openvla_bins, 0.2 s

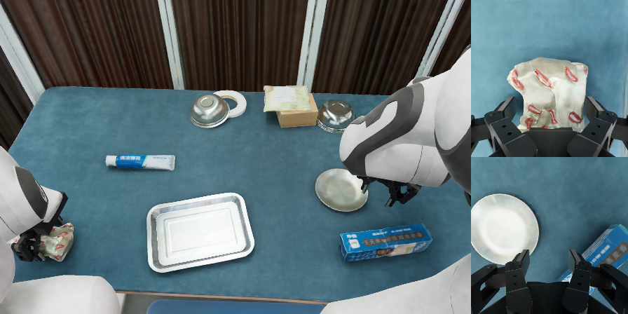R 331 86 857, 2 61 79, 76 50 -41, 50. L -445 199 883, 2 64 77, -16 76 -63, 85. Camera 819, -2 -64 -77

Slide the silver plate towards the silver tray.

126 114 144 127 99 94 150 127 122 122 128 128 129 255
